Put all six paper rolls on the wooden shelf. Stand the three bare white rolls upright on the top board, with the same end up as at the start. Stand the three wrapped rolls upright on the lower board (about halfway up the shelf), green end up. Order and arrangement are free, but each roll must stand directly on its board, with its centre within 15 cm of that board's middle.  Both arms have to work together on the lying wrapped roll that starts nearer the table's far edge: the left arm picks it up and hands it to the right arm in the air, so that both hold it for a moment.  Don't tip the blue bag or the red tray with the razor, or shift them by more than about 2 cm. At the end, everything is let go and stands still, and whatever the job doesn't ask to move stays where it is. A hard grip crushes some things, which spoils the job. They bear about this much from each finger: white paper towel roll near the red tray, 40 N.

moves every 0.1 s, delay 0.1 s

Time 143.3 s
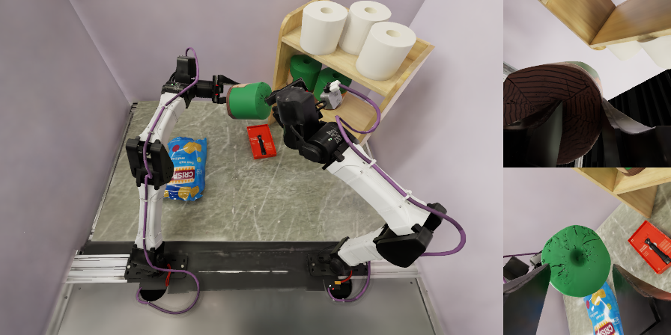C559 R530615369508528596559576473068 L503634400599513502508429570038

R487497500502497507500 L499502502
R486498500502497506500
R486498499502496506500
R487498499502497506500
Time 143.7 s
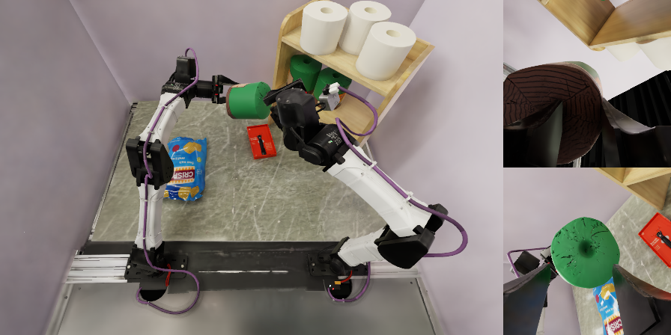C559 R527614368504527596556579476068 L503635400599513502508430571038

R491499501502498504500
R493499502502499503500
R495500503
R495500503
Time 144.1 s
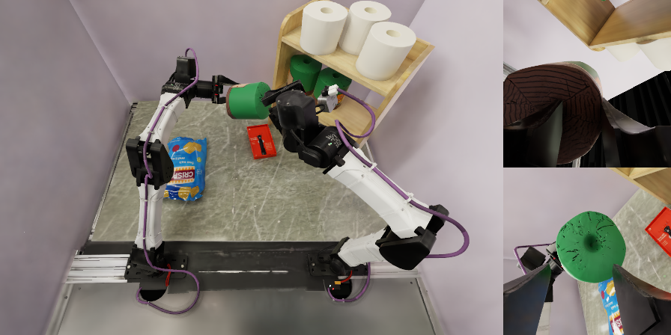C559 R526614367501526597554581477068 L503635400599513502508430571038

R495500503
R496500503
R496501503
R497502502
